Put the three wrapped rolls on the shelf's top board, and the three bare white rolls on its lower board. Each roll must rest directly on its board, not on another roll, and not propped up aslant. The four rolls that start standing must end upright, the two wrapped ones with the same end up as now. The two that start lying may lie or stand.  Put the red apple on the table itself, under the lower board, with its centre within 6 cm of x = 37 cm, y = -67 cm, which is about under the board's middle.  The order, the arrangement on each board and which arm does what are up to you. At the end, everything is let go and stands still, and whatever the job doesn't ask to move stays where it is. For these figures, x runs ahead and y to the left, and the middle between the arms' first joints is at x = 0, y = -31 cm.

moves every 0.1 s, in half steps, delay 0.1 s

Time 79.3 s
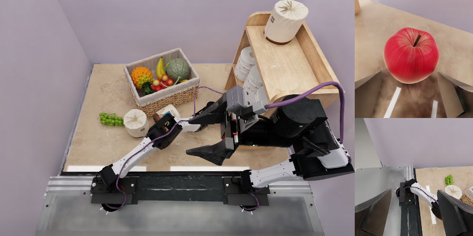C561 R503600295400502508508500600071 L582730384596506526527481405083

L421414492504498493500
L415370512508494497500
L415328528511492501500
L412294535515490506500
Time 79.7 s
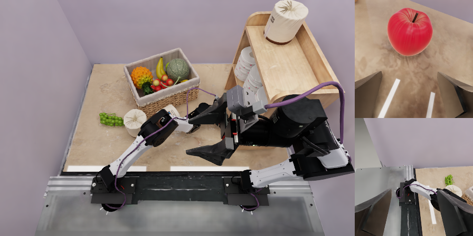C561 R503600295400502508508500600071 L569729380595514527529479407083

L405274536520490508500
L389292528519490515500
L377330520514490521500
L364372515507488526500
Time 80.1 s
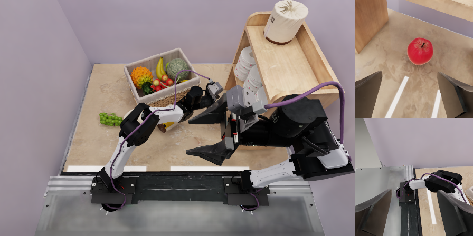C561 R503600295400502508508500600071 L556700386593516533536487408083

L355396510503486529500
L351412504501482528500
L352412502500480525500
L362422501501480521500
